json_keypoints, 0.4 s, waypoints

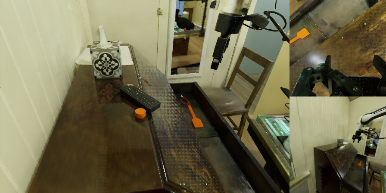R 435 -23 489, 10 5 -99, 40 91 9, 88. Camera 643 598 744, 6 -84 -54, -100 -7 0
{"arm": {"points": [423.9, -28.9, 608.6, 414.0, -72.1, 484.7, 456.8, 26.6, 493.9]}}

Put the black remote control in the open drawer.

{"arm": {"points": [614.2, 43.3, 602.4, 579.6, 3.1, 482.0, 650.8, 84.3, 482.9]}}
